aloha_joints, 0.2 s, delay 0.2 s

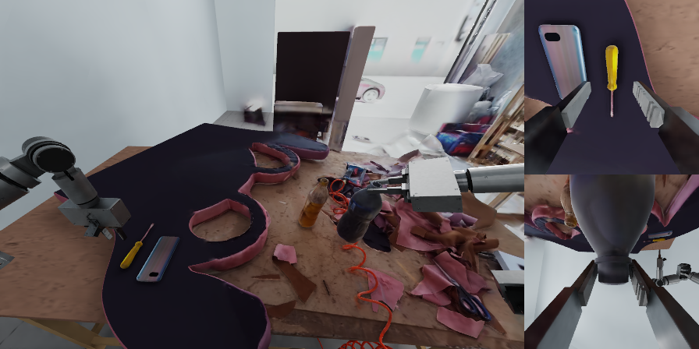R joints 156 -54 64 111 81 -81 -2, 447 -304 409, 48 73 -48, -85 52 -7, 31. L joints -147 -49 139 -86 116 -104 -30, 432 473 219, 0 0 -100, 6 100 0, 44. Torso joints 141. Base. Camera 74 0 716, 82 0 -58, 0 -100 0
[-2.573, -0.863, 2.429, -1.496, 2.032, -1.824, -0.517, 0.57, 2.727, -0.939, 1.115, 1.936, 1.417, -1.412, -0.026, 0.40, 0.141, 0.000, 0.000, 0.000]

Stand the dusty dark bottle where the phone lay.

[-2.573, -0.863, 2.429, -1.496, 2.032, -1.824, -0.517, 0.57, 2.493, -1.051, 0.872, 1.849, 1.099, -1.102, -0.016, 0.00, 0.141, 0.000, 0.000, -0.001]
